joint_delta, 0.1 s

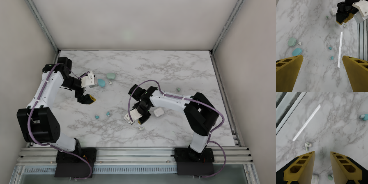R joints 51 103 68 -47 -16 -80, 187 -8 56, -13 28 -95, 77 64 8, 38. L joints 4 88 75 -72 38 82, 284 217 187, 9 -62 -78, -99 -15 1, 94. Camera -164 1 956, 50 -1 -86, -1 -100 1

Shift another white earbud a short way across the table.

R507485482449508471501
